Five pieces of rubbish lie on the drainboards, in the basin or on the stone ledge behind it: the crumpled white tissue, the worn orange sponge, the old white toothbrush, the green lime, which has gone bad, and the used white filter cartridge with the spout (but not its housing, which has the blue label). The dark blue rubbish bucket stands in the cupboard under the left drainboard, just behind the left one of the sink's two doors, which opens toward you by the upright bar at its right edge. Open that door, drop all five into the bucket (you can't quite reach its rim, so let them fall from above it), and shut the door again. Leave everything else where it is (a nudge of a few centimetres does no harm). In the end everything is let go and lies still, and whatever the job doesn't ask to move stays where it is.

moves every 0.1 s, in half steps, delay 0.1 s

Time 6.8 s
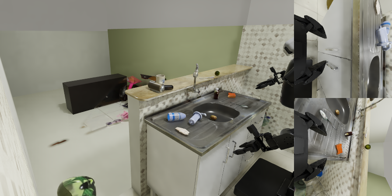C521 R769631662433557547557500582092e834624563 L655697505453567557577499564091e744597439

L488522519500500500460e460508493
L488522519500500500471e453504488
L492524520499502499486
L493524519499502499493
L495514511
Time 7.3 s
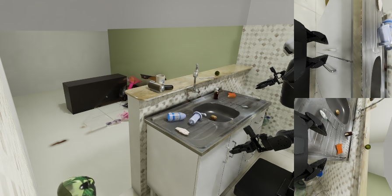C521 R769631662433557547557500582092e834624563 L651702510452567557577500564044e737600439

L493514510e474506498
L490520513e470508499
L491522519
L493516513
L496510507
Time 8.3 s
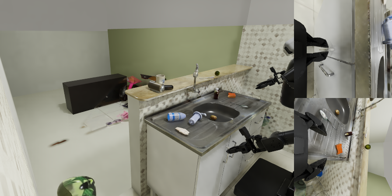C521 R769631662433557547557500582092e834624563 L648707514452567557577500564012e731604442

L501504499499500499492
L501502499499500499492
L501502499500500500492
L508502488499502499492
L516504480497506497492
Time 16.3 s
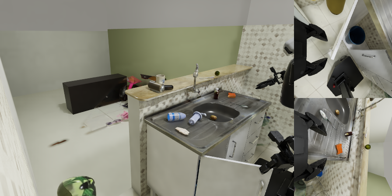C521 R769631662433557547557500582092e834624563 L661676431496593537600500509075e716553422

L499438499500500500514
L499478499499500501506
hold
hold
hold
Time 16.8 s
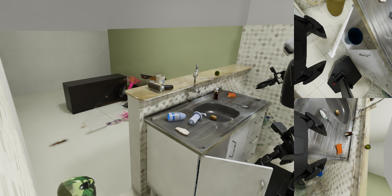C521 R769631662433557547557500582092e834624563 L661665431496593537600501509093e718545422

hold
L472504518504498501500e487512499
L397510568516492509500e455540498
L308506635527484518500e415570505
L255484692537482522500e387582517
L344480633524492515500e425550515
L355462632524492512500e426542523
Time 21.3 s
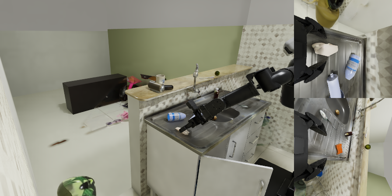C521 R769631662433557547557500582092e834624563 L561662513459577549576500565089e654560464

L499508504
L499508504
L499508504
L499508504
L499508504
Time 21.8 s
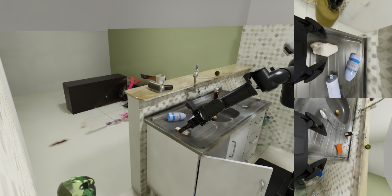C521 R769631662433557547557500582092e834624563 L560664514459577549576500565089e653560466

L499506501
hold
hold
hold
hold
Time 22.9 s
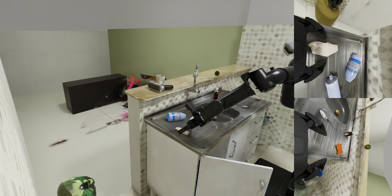C521 R769631662433557547557500582092e834624563 L560666515459577549576499565089e652561469

L501508499
L500508500
L500510500
L500500500
L500500500500500500500
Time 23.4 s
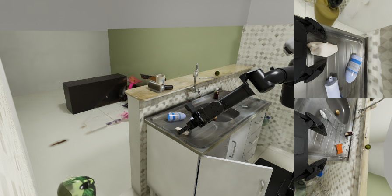C521 R769631662433557547557500582092e834624563 L559667515459576550576499565089e652562470

hold
hold
L501494499500500500460
L501486499500500500460
L501488501500500500460
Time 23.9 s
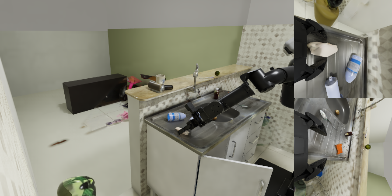C521 R769631662433557547557500582092e834624563 L559666515458576550576499565077e652562469

L504498501499500499460
L504488498499500499460
L504474498499500499460
L499444501503500500460
L494420506
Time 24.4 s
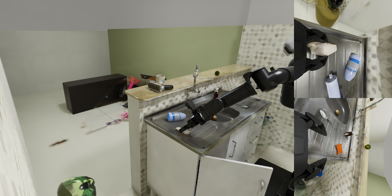C521 R769631662433557547557500582092e834624563 L560662514459577548576500565055e653560466

L492406509
L492404512
L492436514
L495470511
L500496503
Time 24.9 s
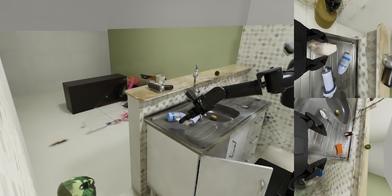C521 R769631662433557547557500582092e834624563 L559645515459576550576499565055e658559457

hold
hold
hold
L501500496e504504493
L511506483504504504490e516514477
L530516465510512507490e536526454
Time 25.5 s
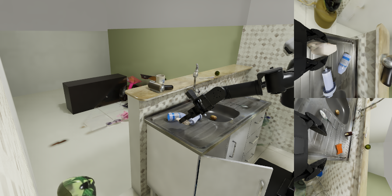C521 R769631662433557547557500582092e834624563 L560645515458575551577499564055e660560455

L552524445514516508490e556538435
L576526432516520509490e576544423
L599522428517524514490e594546421
L623518426516528515490e608542424
L642514428512532514490e617538432
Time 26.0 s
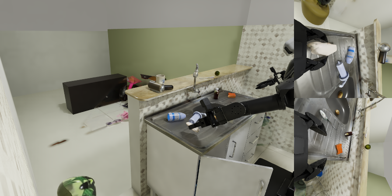C521 R769631662433557547557500582092e834624563 L577649501463564568588501547055e676569439

L651510434507532513490e620532443
L647506444506528511490e616524456
L635504454504526510490e601516469
L608502465500520508490e580508480
L566502477500512506490e549504489
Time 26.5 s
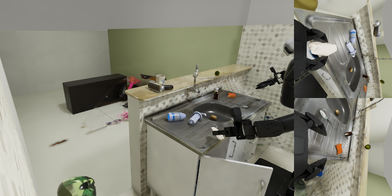C521 R769631662433557547557500582092e834624563 L613651488477557579597509522055e702575428

L527498492e521502495
L504500498
hold
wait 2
L507504498504494498490e513504498
L520516494521476498490e544522500
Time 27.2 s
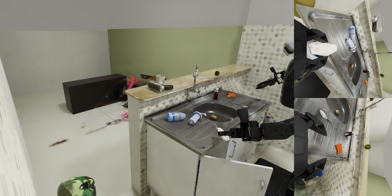C521 R769631662433557547557500582092e834624563 L618651486479556580598511519055e709577427

L536530485541454498490e581548508
L555552475555434494490e612568521
L566564469561420491490e625578539
L577576468562414487490e626578556
L583580471556418484490e613570566
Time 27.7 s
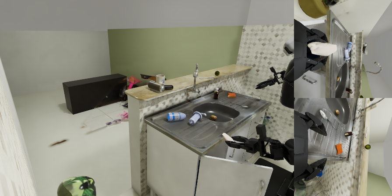C521 R769631662433557547557500582092e834624563 L627659480437523574574491566055e730589431

L579578481543432483490e591556564
L556554493527456489490e556534545
L524522501511482497490e522516521
L506506500
hold
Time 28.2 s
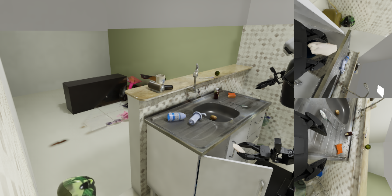C521 R769631662433557547557500582092e834624563 L640672476413513547541466585054e746599442

hold
hold
L496508502500500497490e496504502
L489536514500500494490e488518510
L478574532497498489490e471542525
L467608555497498483490e456560541
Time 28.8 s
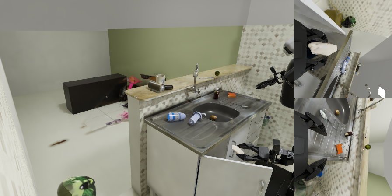C521 R769631662433557547557500582092e834624563 L639677477413516546539466585054e744602445

L458630573494500480490e441572557
L449642589491500478490e428576573
L440644601489500476490e416574586
L433636608487500476490e406566596
L428622608482502478490e399554603
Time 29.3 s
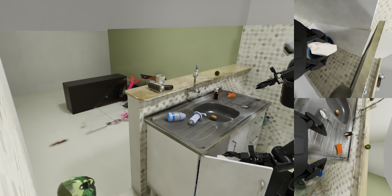C521 R769631662433557547557500582092e834624563 L628711496418537543531466589054e728618460

L423602604480502481490e397538606
L422580591480500484490e399524603
L424558580480500486490e405508597
L432540563478500488490e417498584
L442524547481500491490e432490568
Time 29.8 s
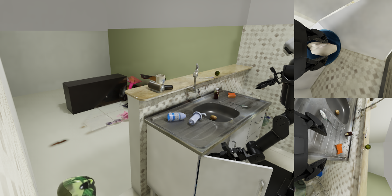C521 R769631662433557547557500582092e834624563 L611734518425557534526478594054e705626484

L455512529487500493490e449490551
L472506515491500497490e468492531
L487502505e486496512
Le500500497
Le505502489
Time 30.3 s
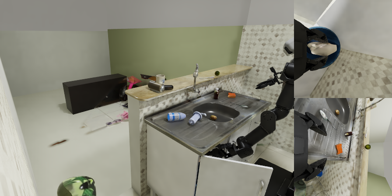C521 R769631662433557547557500582092e834624563 L603736523427562529526485595054e695624495

Le505502489
Le504502487
L501500501500500497540e507502490
L500500500499500499540e507502490
L497496494499500501536
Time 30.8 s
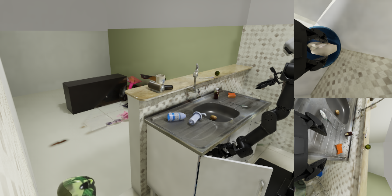C521 R769631662433557547557500582092e834624563 L603737524428563529526485595065e695624495

L503502494500500500519
L500500503500500500506
hold
hold
hold
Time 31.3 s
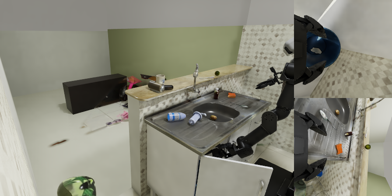C521 R769631662433557547557500582092e834624563 L603736523428563529525485596093e696625494

hold
hold
hold
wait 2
L503500497e503500497
L507500493503500500500e508502488
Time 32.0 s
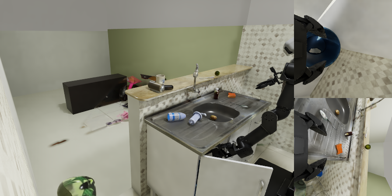C521 R769631662433557547557500582092e834624563 L603736523427562529525485596093e696625494

L515502487504500498500e518504478
L522502477507498498500e527506468
L529498470508498500500e537506458
L536494459510498498500e545506446
L537486452510500498500e555502436
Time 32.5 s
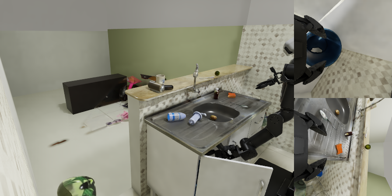C521 R769631662433557547557500582092e834624563 L607736519428561532525480595093e702626487

L537476441510498501500e560498431
L536466433509498503500e565490426
L539454430509500503500e567482420
L536438424510500504500e571474416
L535424420509502505500e574464416
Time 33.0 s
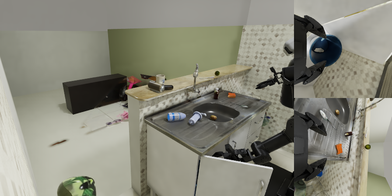C521 R769631662433557547557500582092e834624563 L616728505427558537525472593093e717623470

L532410420506504508500e574454416
L529396423504504510500e570444418
L529386431503508508500e570434420
L532378443502512507500e566426425
L530368454500512508500e562420432
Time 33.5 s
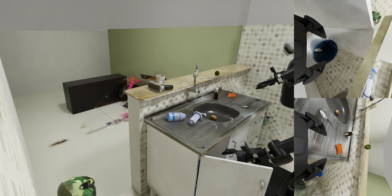C521 R769631662433557547557500582092e834624563 L624704488426551543531469590093e734611450

L530368468499514510500e555416439
L533372482499518510500e548414446
L535378495497520506500e541414454
L538388506496518504500e536416462
L537396516497518506500e530420468
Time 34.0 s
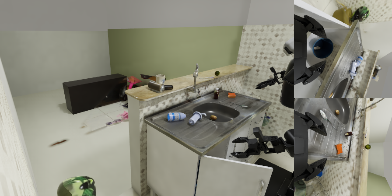C521 R769631662433557547557500582092e834624563 L632672483429546553546473585093e746591437

L537412522497518503500e523428475
L533426523497516500500e518438481
L529440522497514500500e512450487
L523458516499512501500e508462491
L514476511500506500500e504478496
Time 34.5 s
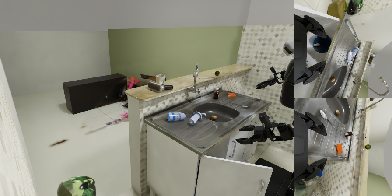C521 R769631662433557547557500582092e834624563 L640654488436546561558476578093e752576431

L506490506e501490499
L501496501
L500500500
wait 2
L497502511501506501500e491506497
L490508543500518506500e469524495
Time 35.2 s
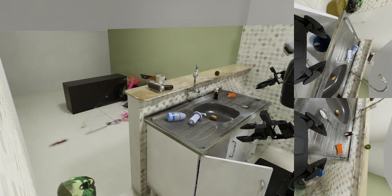C521 R769631662433557547557500582092e834624563 L641651489438546563559476577093e750574431

L481514584500536511500e436550492
L471516624500552517500e404570494
L463516644496564524500e373578503
L456510654489574531500e348576515
L446502647483578536500e331564530
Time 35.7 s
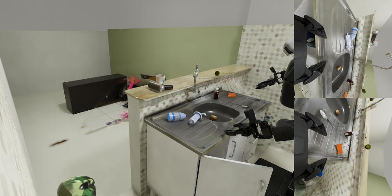C521 R769631662433557547557500582092e834624563 L636656514462542583588488546093e730586431

L428494631474576542500e322544546
L409484601467572546500e323518555
L390470569460564548500e332490561
L374456537456550546500e352466560
L369440510456538544500e377452554
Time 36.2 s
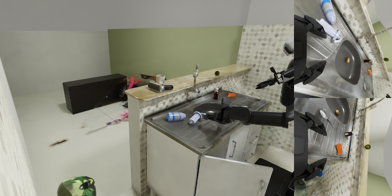C521 R769631662433557547557500582092e834624563 L616654539498561579595527482093e690592441

L378434492461528538500e405448545
L401440486470516529500e433452533
L437460487481508517500e462468519
L476484494493504507500e485486507
L496498499
